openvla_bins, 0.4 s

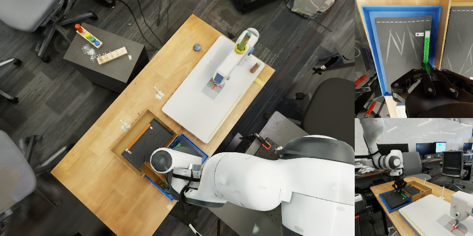R -48 200 938, 0 18 98, -76 -64 12, 12. Camera 1007, 0 -19 -98

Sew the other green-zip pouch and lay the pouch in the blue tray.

128 129 128 128 128 128 0
